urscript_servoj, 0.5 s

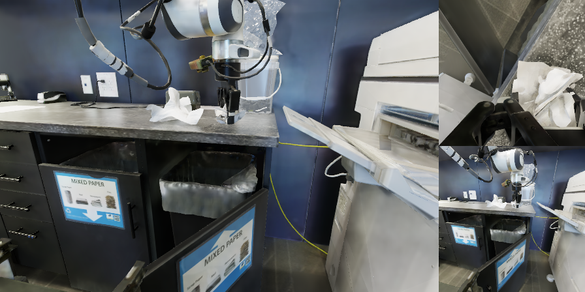R joints -9 34 -1 -94 1 130 49, 683 -115 38, 2 1 -100, 86 51 2, 51. Camera 35 -243 161, 93 22 -30, 23 -97 0
servoj([-0.1495, 0.5977, -0.0209, -1.6445, 0.0088, 2.2733, 0.8607])
rq_move(107)

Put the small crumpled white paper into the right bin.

servoj([-0.1438, 0.5535, -0.0255, -1.6413, -0.0011, 2.2062, 0.8682])
rq_move(224)
